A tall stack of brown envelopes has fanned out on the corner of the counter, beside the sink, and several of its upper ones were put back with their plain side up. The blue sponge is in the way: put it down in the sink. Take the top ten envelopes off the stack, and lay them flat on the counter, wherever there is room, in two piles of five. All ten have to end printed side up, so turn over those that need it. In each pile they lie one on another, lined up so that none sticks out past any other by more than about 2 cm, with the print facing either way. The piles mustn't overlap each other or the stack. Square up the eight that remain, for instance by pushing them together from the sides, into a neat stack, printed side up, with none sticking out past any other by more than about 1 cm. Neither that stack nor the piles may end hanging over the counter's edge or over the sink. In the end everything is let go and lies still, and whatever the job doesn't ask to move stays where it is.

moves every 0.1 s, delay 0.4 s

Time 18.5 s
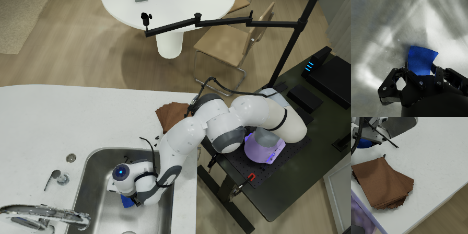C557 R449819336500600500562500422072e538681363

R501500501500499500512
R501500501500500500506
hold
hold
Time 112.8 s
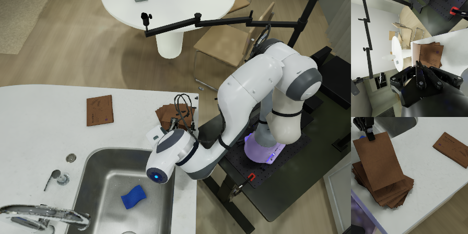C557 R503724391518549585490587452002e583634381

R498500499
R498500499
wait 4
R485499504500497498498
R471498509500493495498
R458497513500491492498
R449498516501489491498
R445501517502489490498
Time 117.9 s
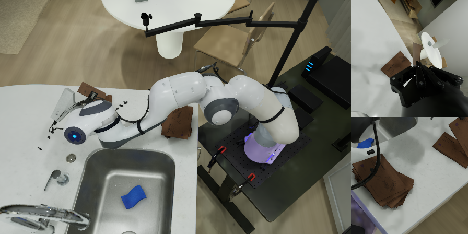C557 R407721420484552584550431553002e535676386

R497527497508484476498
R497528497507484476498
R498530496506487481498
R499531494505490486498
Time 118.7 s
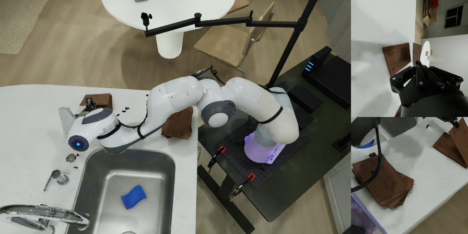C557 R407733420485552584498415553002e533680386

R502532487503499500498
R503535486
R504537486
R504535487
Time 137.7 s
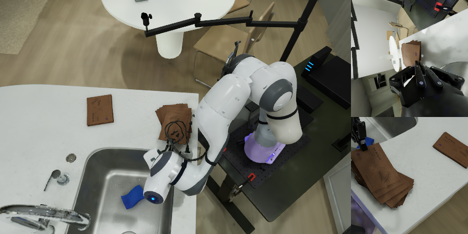C557 R499747382518548586490588453006e566643377

R510475509496501498500
R510494505497501497500
R510505504497502497498
R508508503497502497498
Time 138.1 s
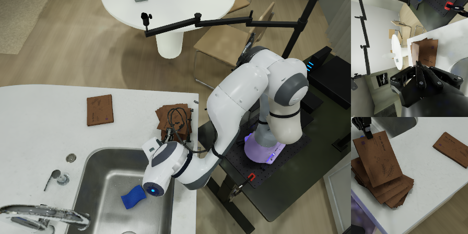C557 R498728385515548587489588453002e575637379

R507507502497502497498
R504505501497501498498
R502503500
hold
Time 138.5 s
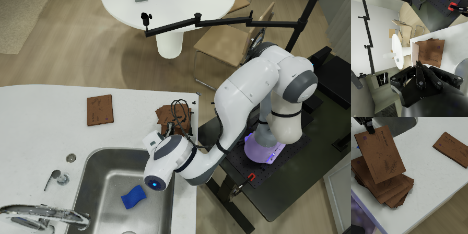C557 R499723386515548586489587453002e580635380

hold
hold
hold
hold
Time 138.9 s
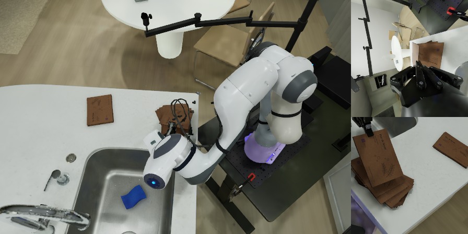C557 R501724387518549585491587452002e580635380

hold
hold
hold
hold
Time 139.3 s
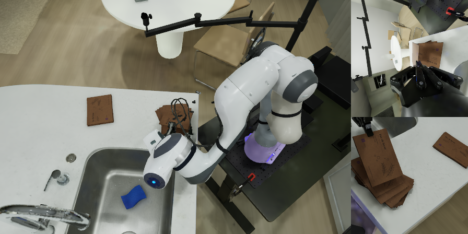C557 R500724386517550585491586451002e580635380

hold
R485500505501498500498
R471500510501497500498
R457499514501495500498
R459499512502495500498
R454500511502495500498
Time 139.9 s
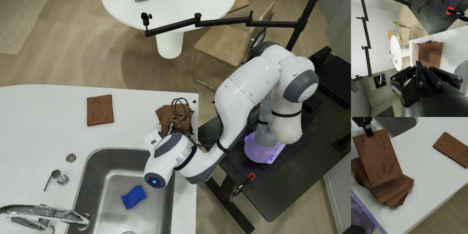C557 R500725386517551585491586450002e580635380

R451502510502494500498
R444502511502493500498
R454502509503495499498
R453503510503495499498
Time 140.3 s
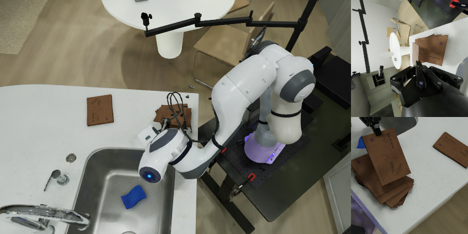C557 R493724390514552584492586449002e578635381

R450503510503495500498
R444503511503494500498
R453503509502495500498
R452504509502495500498
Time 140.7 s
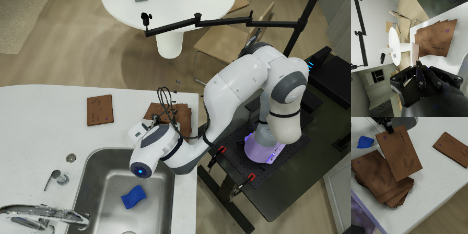C557 R482724394509552585495585448002e574637382

R449503510503494500498
R444503512503494500498
R454503509503495500498
R452505510503495499498
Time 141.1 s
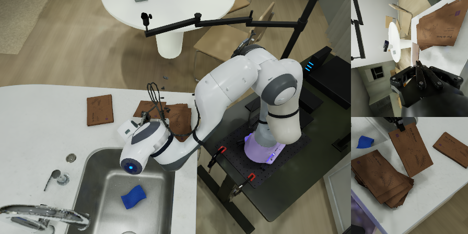C557 R471724397505552585497585448002e568640382

R449505510503495500498
R444504512503494500498
R453505509503496500498
R452506510503495500498
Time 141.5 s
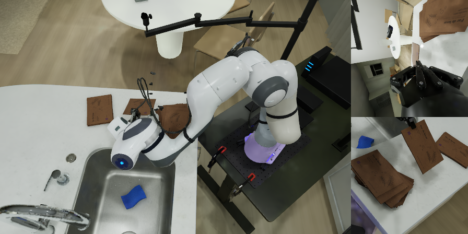C557 R459723401500552585500585448002e563644383

R449506511503495500498
R444505512503494500498
R454505510502496500498
R452506511502496500498
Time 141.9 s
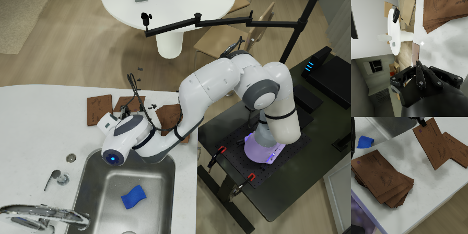C557 R449723404496552585502585448002e558647383

R450507511503495500498
R444506513503494500498
R454507510503495500498
R452508511503496500498
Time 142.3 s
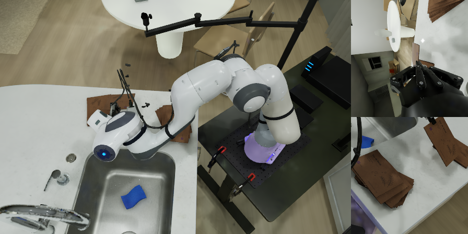C557 R438723408492552585505585448002e553652383

R450508512503496500498
R447507512503495500498
R449508513503497500498
R452510512503498500498
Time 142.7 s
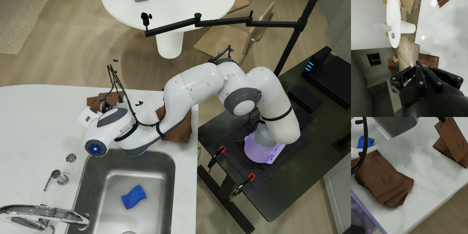C557 R426723411487552584507585448002e547657384

R463517509503500500498
R471524505503500500498
R481529503504501500498
R486531501504501501498
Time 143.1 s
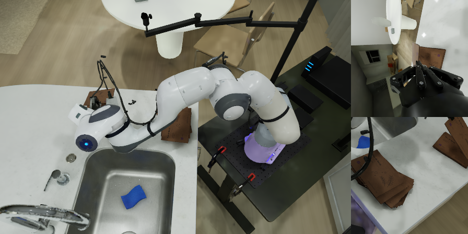C557 R415722415483552584510585449002e542665384

R490531500504500501498
R491530500504500501498
R493530499504501502498
R495531498504501502498
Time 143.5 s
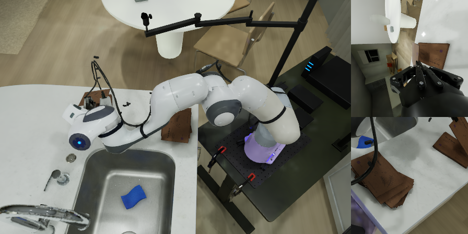C557 R409728417484553583511585448002e536673384

R497534495504501503498
R499537492504501503498
R500530493505501502498
R501531492504501502498
